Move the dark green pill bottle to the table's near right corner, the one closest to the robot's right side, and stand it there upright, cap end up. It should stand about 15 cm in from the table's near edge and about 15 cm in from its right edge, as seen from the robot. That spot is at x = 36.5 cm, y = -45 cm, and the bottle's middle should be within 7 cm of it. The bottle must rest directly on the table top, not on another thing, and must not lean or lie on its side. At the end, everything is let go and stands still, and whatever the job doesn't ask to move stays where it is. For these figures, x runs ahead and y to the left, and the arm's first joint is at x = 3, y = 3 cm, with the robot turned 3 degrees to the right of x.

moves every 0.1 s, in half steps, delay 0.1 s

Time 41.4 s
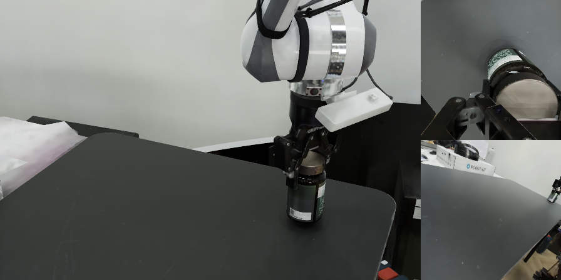C527 R544634469500600499420500440063e556498376

R505520510
R504518512
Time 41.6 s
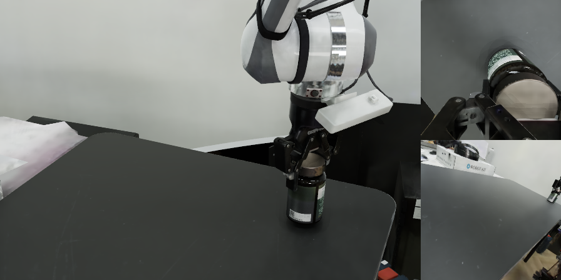C527 R544635469500600499420500440063e556498376

R502516512
R502514512
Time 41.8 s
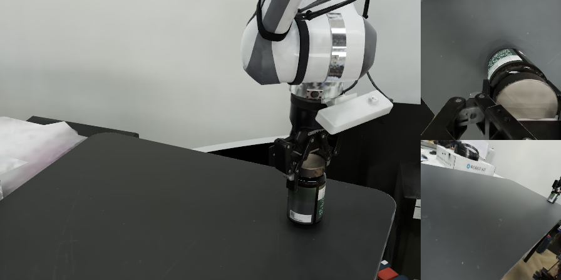C527 R544635469500600499420500440063e556498376

R502514512
R502514512
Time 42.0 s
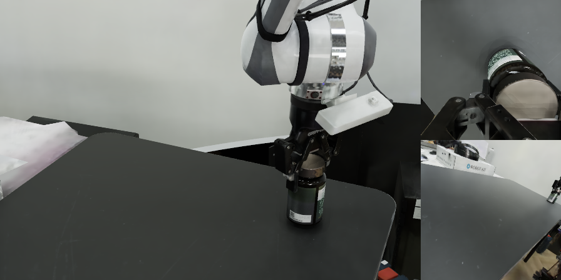C527 R544636469500600500420500440063e556498376

R501510509
R500500500
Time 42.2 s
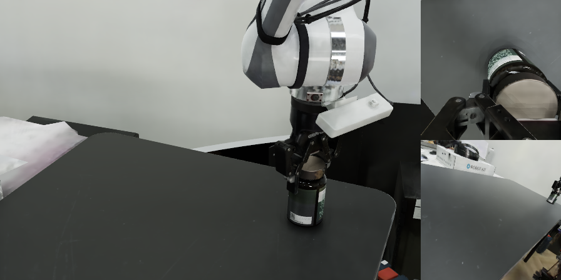C527 R544636469500600500420500441063e556499377

hold
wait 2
R500500500500500500525
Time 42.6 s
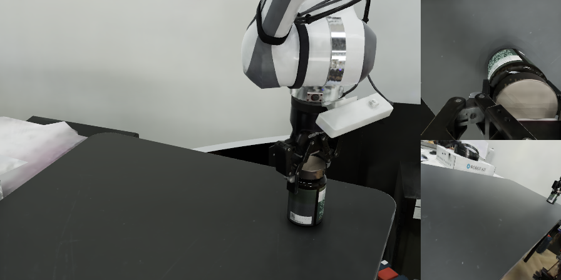C527 R544636469500600500420500441063e556499377

R500500500500500500525
R500500500500500500525
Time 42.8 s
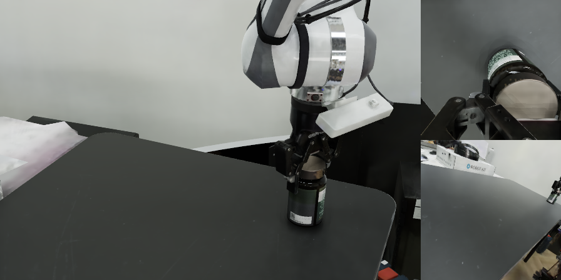C527 R544636469500600500420500441066e556499377

R500500500500500500519
R501500498500500500511
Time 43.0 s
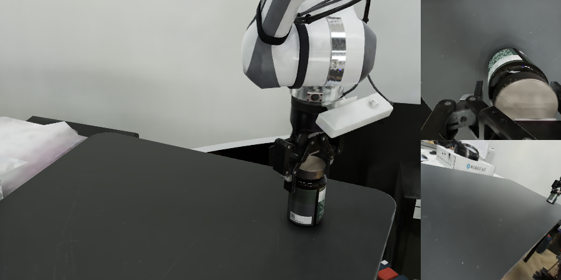C527 R544636470500600500420500441077e556499377

hold
hold
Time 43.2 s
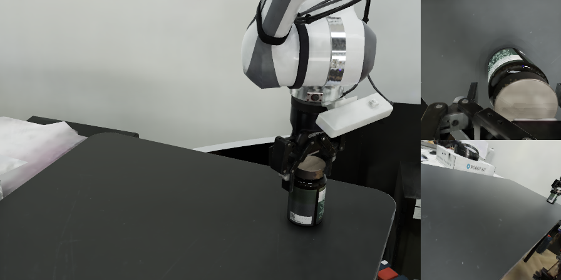C527 R544636470500600500420500441088e556499377

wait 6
R500488500
R500476500
R500442500
R500408500
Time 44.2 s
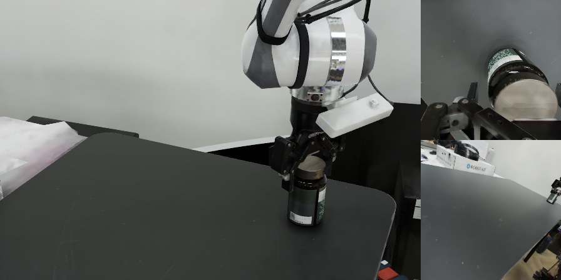C527 R544636470500600501420500441088e556498376

R502376494
R504356489
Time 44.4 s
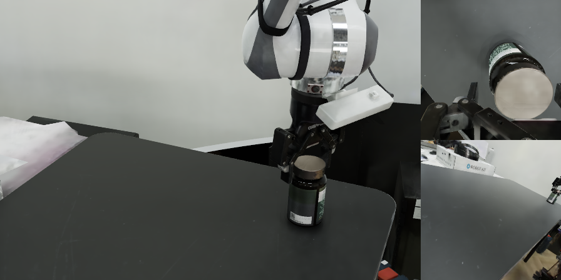C527 R544631471499600502420500440088e557496374

R506374485
R508400484495502496500
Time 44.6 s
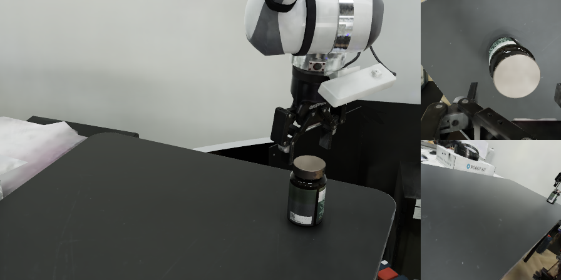C527 R543624471498600502420500440088e559494372

R510440485495502496500
R512470485494504493500
